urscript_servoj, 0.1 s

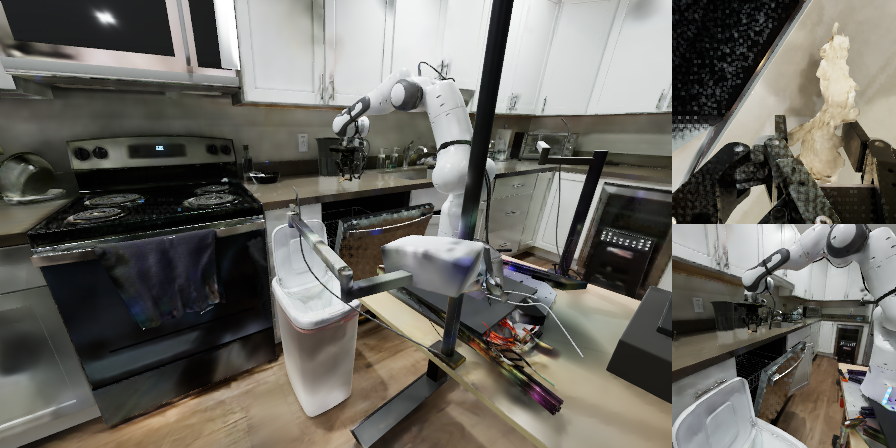R joints 1 26 -7 -91 5 119 57, 683 -53 61, 2 2 -100, 90 43 2, 43. Camera -461 827 323, 77 -54 -34, -58 -82 0
servoj([0.0244, 0.4560, -0.1284, -1.5928, 0.0846, 2.0683, 1.0011])
rq_move(128)

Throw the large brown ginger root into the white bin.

servoj([0.0282, 0.4523, -0.1329, -1.5697, 0.0713, 2.0303, 1.0075])
rq_move(246)
